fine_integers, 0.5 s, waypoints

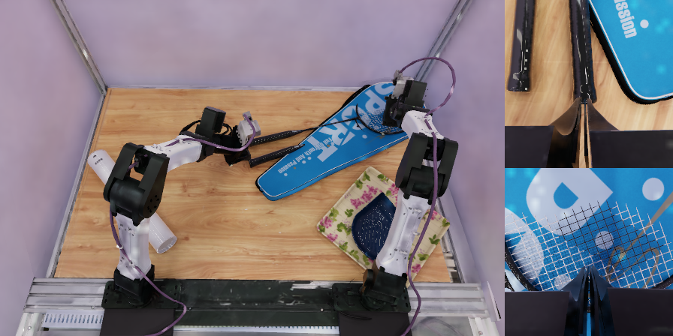R 583 -449 48, 71 -7 -70, -8 -100 2, 0. L 414 28 66, 25 -78 -57, -95 -32 2, 2. Camera -162 14 982, 50 0 -86, 1 -100 1
58273,-44864,4809,28474,-1111,12041,0,41434,2818,6582,19403,-13778,9969,185

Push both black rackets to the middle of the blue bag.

57589,-43896,3723,28893,-1076,11470,0,40896,4803,2654,20235,-13330,10179,0
